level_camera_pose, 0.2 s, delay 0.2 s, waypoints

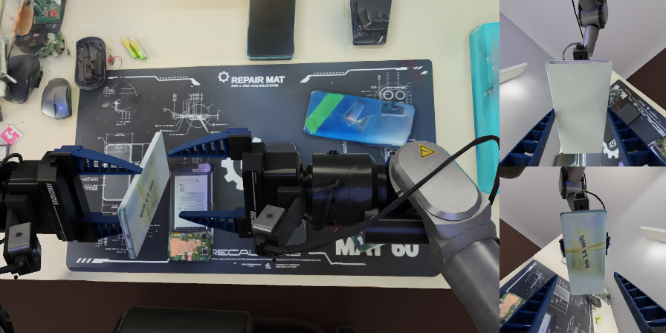R -157 642 102, -100 1 3, 1 -70 71, 89. L -210 624 86, 100 0 -3, -2 71 -70, 72. Camera 852, -11 98 19, 99 12 0
R461661275400501503501430571089 L448656271600500497498571430072

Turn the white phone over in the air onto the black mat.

R455660275400500502501429571088 L448656271600499497499571429032
